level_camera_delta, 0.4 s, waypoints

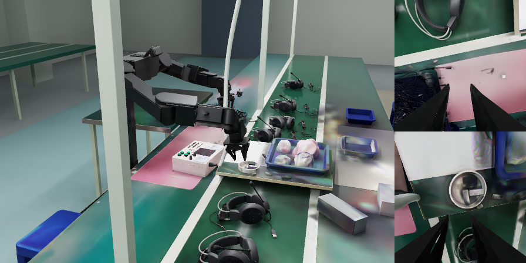R 184 682 1532, 20 97 11, 89 -14 -43, 43. L 182 654 2148, 23 96 -13, -50 0 -87, 40. Camera 812, 0 34 94, 100 0 0

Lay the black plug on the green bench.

R543494531498502498501 L500500500500500500499
